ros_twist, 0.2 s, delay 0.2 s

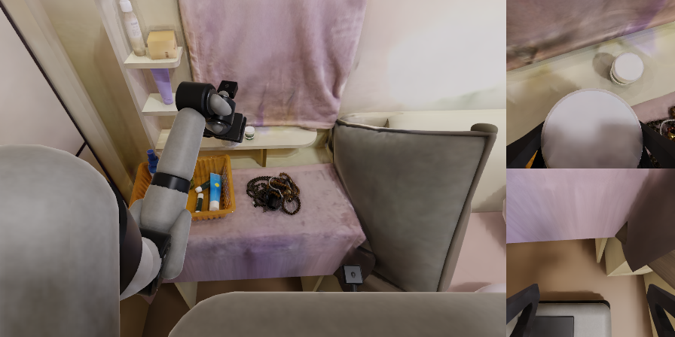R 283 -163 -112, 67 -1 -74, -1 -100 0, 89. L 623 127 156, 60 -16 -78, -25 -97 1, 62. Base. Camera 65 62 589, 70 0 -72, 0 -100 0

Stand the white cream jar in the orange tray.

right_twist: {linear: {x: 0.000, y: 0.000, z: 0.000}, angular: {x: 0.00, y: 0.00, z: 0.00}}
right_gripper: {position: 0.089}
left_twist: {linear: {x: -0.040, y: 0.015, z: -0.007}, angular: {x: -0.02, y: -0.03, z: 0.02}}
left_gripper: {position: 0.021}
cmd_vel: {linear: {x: 0.001, y: 0.000}, angular: {z: 0.00}}
